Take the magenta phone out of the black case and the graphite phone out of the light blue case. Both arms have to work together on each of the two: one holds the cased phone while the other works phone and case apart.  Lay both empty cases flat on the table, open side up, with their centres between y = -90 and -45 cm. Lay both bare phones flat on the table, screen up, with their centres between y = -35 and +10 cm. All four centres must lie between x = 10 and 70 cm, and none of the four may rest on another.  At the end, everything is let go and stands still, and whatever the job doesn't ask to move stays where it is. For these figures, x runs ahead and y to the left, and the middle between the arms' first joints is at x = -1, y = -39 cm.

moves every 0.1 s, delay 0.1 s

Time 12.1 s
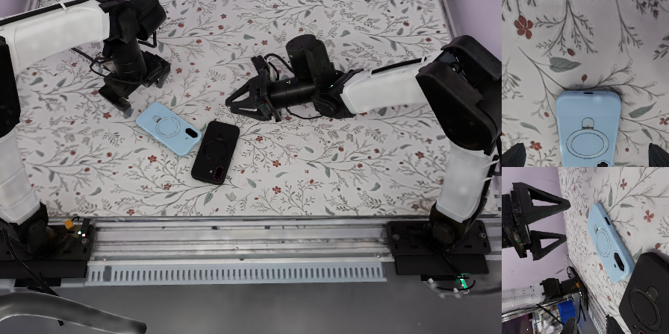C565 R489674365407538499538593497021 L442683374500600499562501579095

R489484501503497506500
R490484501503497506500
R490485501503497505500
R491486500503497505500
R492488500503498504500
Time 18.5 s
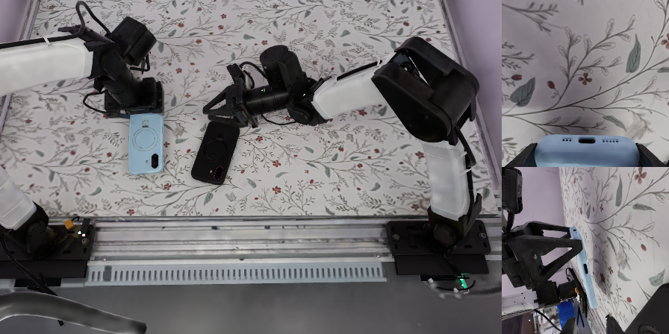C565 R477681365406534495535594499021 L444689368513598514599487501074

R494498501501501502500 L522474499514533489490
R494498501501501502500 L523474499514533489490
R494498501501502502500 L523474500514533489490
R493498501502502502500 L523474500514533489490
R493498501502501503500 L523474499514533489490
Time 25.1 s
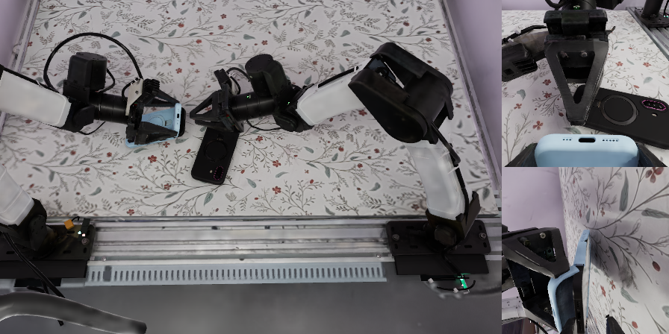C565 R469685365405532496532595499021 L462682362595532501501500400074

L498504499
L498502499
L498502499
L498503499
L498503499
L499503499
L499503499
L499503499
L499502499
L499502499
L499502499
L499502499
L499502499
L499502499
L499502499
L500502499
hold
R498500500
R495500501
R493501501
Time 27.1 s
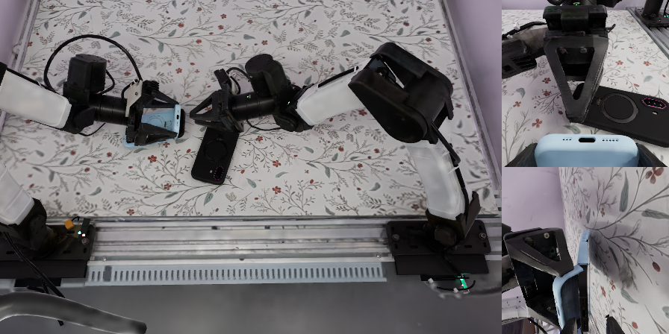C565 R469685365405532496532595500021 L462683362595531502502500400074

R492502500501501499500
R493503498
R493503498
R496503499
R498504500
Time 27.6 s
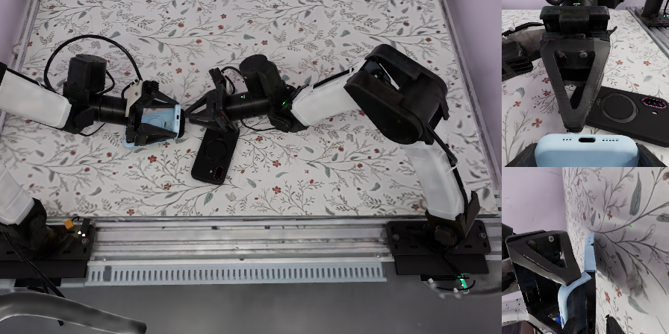C565 R466684365405532497531595501021 L462683362595531502502500400074

R501505500
R501505499
R501505499
R501505499
R501504499
R501504499
R501502499
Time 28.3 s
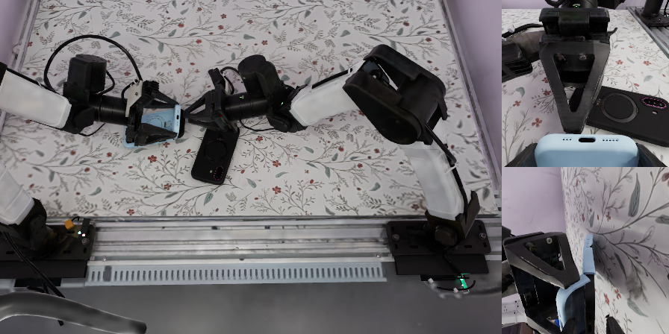C565 R466685365405532498532595501021 L462683362595532502502500400074

hold
hold
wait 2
R497499494500499501500
R494499489500497501500
R492499485500496500500
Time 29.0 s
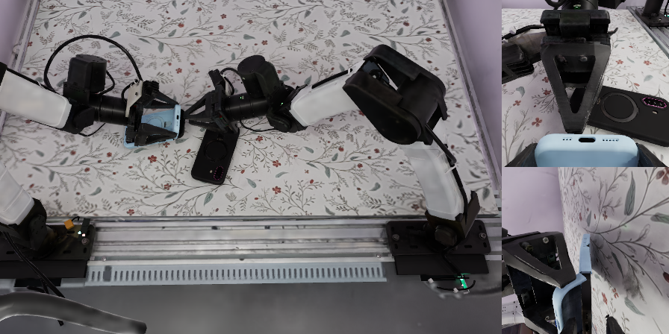C565 R466686364406533497533594500021 L462683362595532502502500400074

R491499483500496501500
R494499489
R496499493
R498499496
R497500501
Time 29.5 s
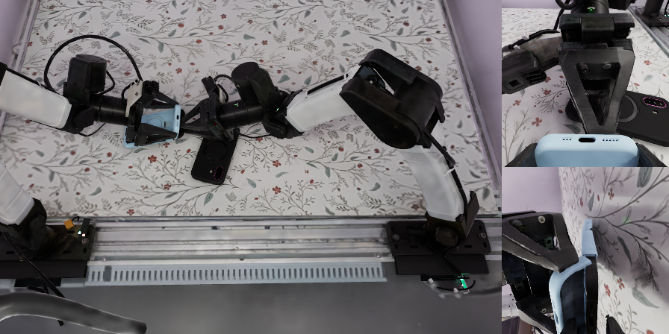C565 R463686359406533493533594502021 L462683362595532502502500400074

R497501504500501501500
R496502506500502501500
R496502508500503501500
R496501509501503501500
R496500510501504501500
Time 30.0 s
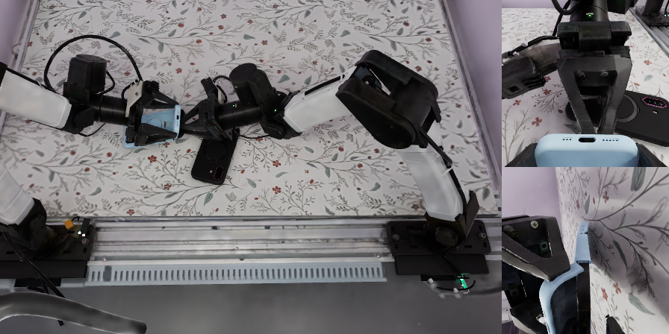C565 R462688360406534494534594501021 L462683362595532502502499400074

R497498508501503501500
R498497505
R499497503
R499497503
R499497502
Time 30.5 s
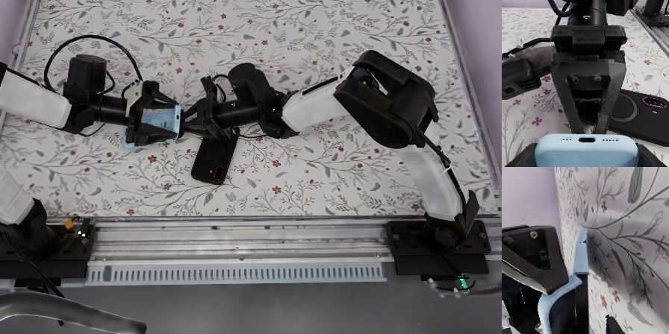C565 R462688362406534497534594500021 L462683362595532502502499400074

R499497502
R499498502
R499498501
R499498501
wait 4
R499497501500500501479
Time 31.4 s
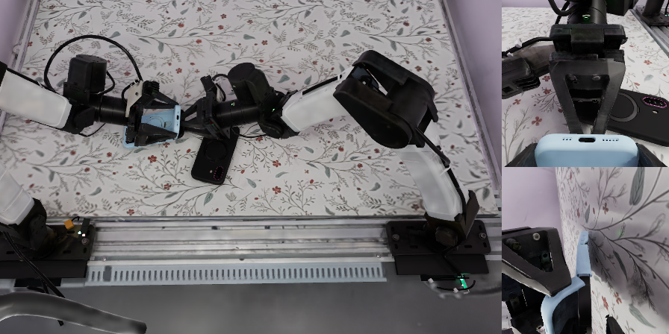C565 R461688362406534497534594500021 L462683362595532502502499400074

R499495501500500501479
R499496500500500500491
R500497500500500500493
R500497500500500500493
R500497500500500500493
R500497500
R500497500
R500497500
R500497500
R500497500
R500497500
R500498500
R500498500
R500498500
R500498500
R500498500
R500498500
R500498500
R500498500
R500498500
hold
R500498500
R500498500
hold
R500498500
hold
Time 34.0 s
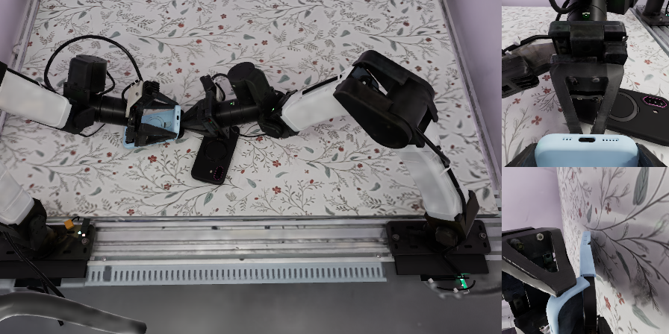C565 R461687362406533497533594500008 L462684362595532502502499400074

L500499500500500499521
L500499499500500499521
L500499500500500499518
L501498504
L501497506504500499500
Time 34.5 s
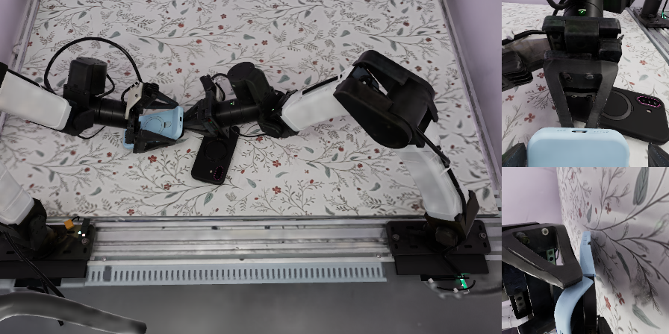C565 R461687362406533497533594500008 L462684360595532500502495400094

L501496506504500500500
R501493495501503502493 L496484506505500499500
R501488491501506504493 L490471506505499499500
R502483486501509506493 L483462505505500502500
R503478483501511509493 L479455503506502504500
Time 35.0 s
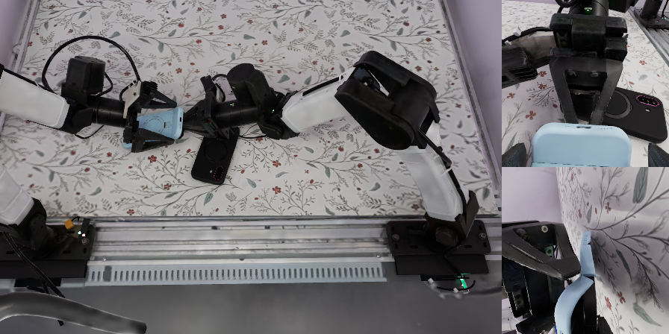C565 R461687361406534500534594499008 L460682361595533501503494400094

R502474484501511511493 L475464498504506511500
R501469486502512514493 L471478491501508517500
R499469493517505511493 L468493483498509523500
R499470499531499509493 L467502479497509526500
R498472504530497508493 L474506478498507522500
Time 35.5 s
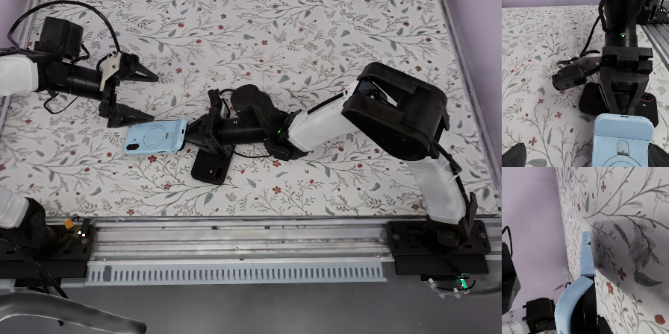C565 R463685353406534509533594498008 L452668365590543500499502400094

R499475504541492505493 L475506480499507521500
R499478503548490502493 L476505483500506520500
R500479502552488501493 L476501489501506519500
R500479501541491502493 L481500493502505515500
R500479501538491503493 L482501493502504513500
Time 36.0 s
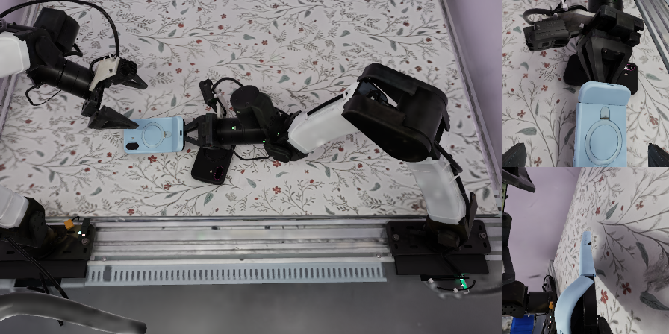C565 R462684354406532512533585540008 L446669361580560493491500400094

R499479501536492503493 L483502492501504513500
R500479501537491503493 L482501494501504513500
R500481500537491503493 L483499495502504513500
R500482501537492502493 L482499495502504513500
R500483500530493503493 L484501494501503512500
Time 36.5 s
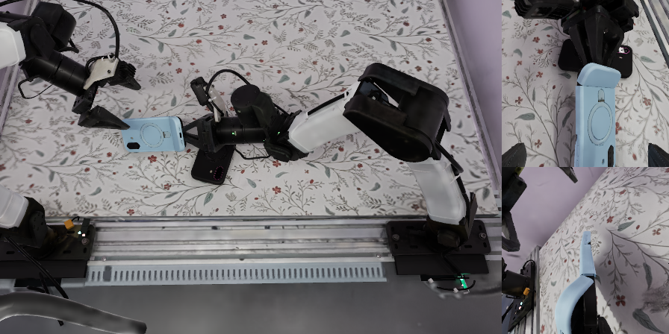C565 R462683354405530511529564571008 L442668359572568490487499401094

R500485501544490500493 L487500495501503509500
R501485501559487497493 L490500496501502507500
R501486501574483494493 L492499497501502505500
R501487502582481493493 L493499498501501504500
R502489502586481492493 L494498498501501504500
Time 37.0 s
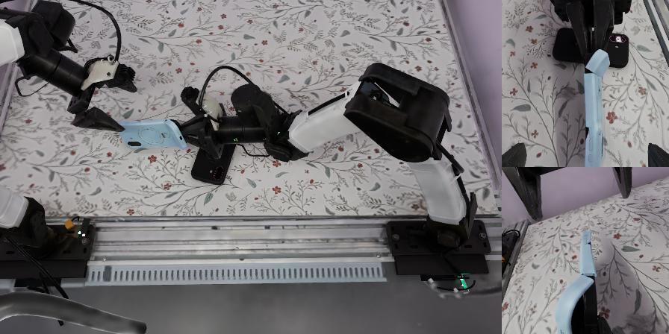C565 R462681353405529511516515598008 L440669358568572489486498401094

R501488501587480491493 L495499498501501503500
R501489501588480491493 L496498499
R501489501588479491493 L497498499
R501488500582481492493 L499498500
R501488500575482493493
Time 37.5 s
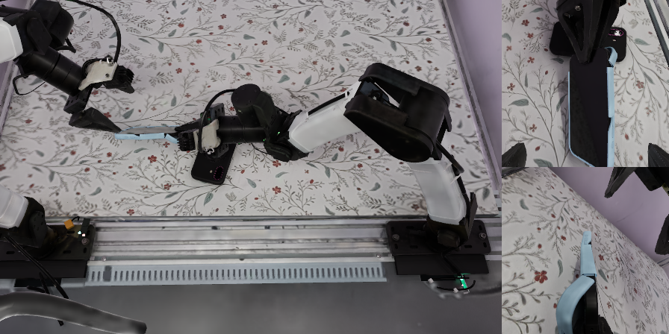C565 R462682354405528512487427568008 L438669358566575488485498401094

R501488499560486496493 L501498500
R501488500548489498493
R501488500532492501493
R501488500520495503493
R501488500512497504493
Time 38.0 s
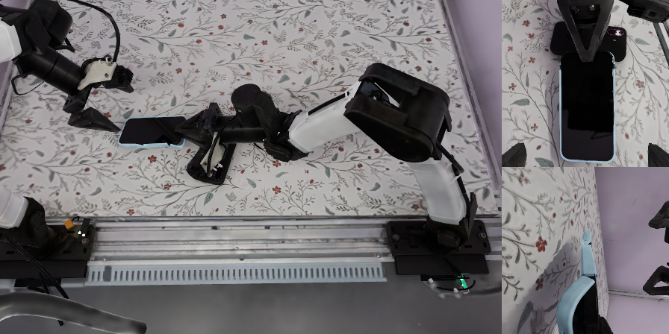C565 R462682354405529512473405512008 L438669358566575489485499401094

R501488499507498505493
R501488498505499506493
R501488498503499506493
R500488499503499506493
R498486500503499506493
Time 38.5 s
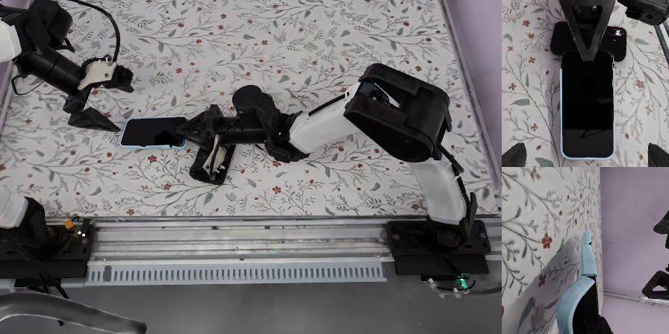C565 R463683354405529512472404506008 L438669358566575489485499401094

R497485500503499506493
R498488500502499505493
R499492499501499503493
R500496499
hold
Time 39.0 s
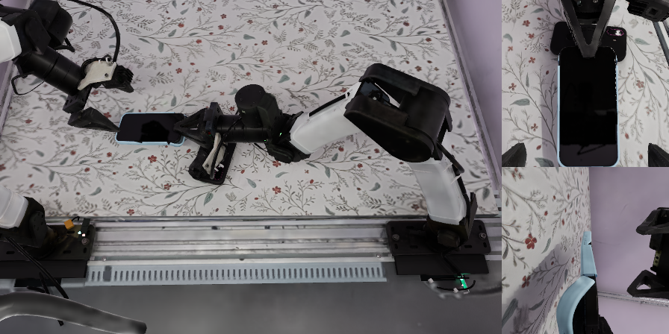C565 R462679354403523512477403503008 L438669358566575489485499401094

R501503500
R501504500
R501504501
R501503501
R500503501
R500503501
R500503501
R500503501
R500503501
R500503501
R500502501
R500502501
R500502501 L504512498
L507524497
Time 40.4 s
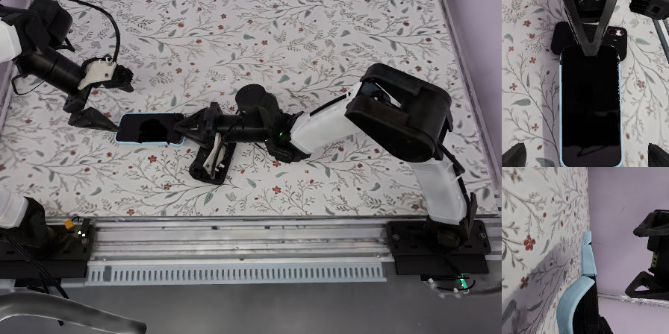C565 R462679353403523512477403503008 L438669358566575489485499401094

L506523496
L508525498499499500500
L509523501
L509525500
L510523499
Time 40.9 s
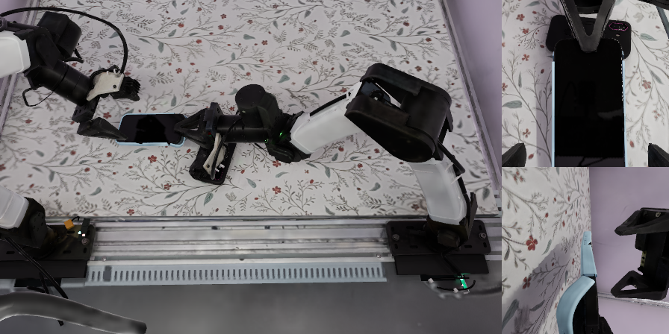C565 R462679353404524512477403504008 L440676357566575490485499401094

L509520500
L508517500
L505514500
L505514499
L505514498
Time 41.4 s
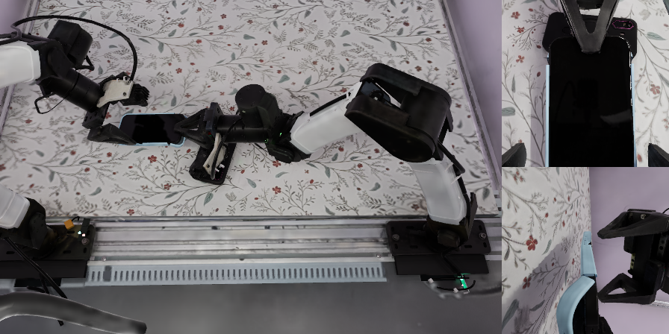C565 R462679353404524512477403504008 L443680357566574491486500401094

L506515497497499501500
L506516497497499502500
L504514497497499502500
L502512498
L500511498
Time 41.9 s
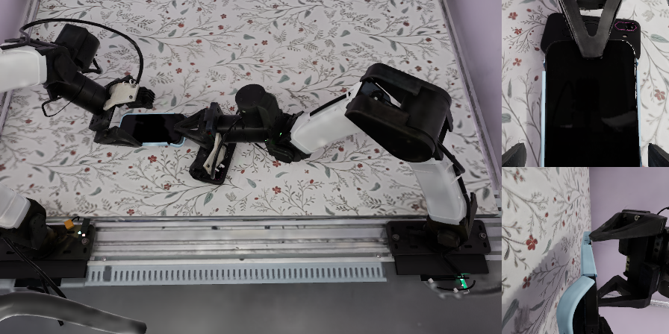C565 R462679353404524512477403504008 L446682357567574491486500401094

L499510498
L499510497498500502500
L499510497497500502500
L499509497
L499506499
